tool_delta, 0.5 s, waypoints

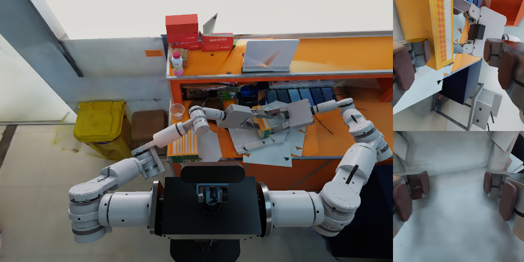R 393 1243 705, -82 57 4, 4 0 100, 101. L 359 1120 651, 85 50 16, 49 -87 9, 102. Camera 1280, -2 88 47, 100 2 0

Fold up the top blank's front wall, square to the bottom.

R500500500500500500499 L501506503498500500500
